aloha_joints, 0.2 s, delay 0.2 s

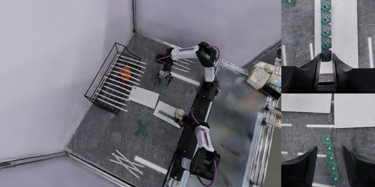R joints 2 116 76 -65 -57 -97, 316 -169 69, -16 84 -53, 99 10 -14, 56. L joints -83 91 46 -34 -49 -74, 136 42 59, 76 -5 -65, -6 -100 0, 23. Camera 305 291 1142, 12 -28 -95, -91 -42 1
[-1.455, 1.586, 0.811, -0.586, -0.853, -1.297, 0.28, 0.036, 2.018, 1.330, -1.128, -0.995, -1.696, 0.68]

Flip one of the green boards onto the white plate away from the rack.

[-1.456, 1.589, 0.803, -0.586, -0.860, -1.296, 0.00, 0.025, 2.058, 1.375, -1.224, -0.873, -1.908, 0.69]
